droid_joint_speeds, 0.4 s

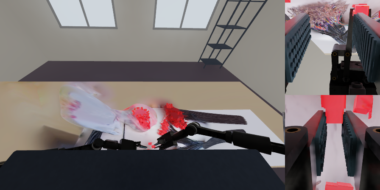R joints -48 43 -88 84 36 -66, 334 -131 49, -1 49 -87, 99 11 5, 13. L joints 60 55 -78 42 -23 114, 292 -37 94, 0 -84 -54, 100 0 0, 36. Torso joints 404. Base. Camera 105 -2 893, 70 -2 -72, -1 -100 2

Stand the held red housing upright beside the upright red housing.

[-0.15, -0.15, -0.03, 0.49, -0.23, -0.50, 0.89, 0.00, 0.03, 0.02, 0.02, 0.00, -0.02, 0.56, 0.000, 0.000, 0.000, 0.000]
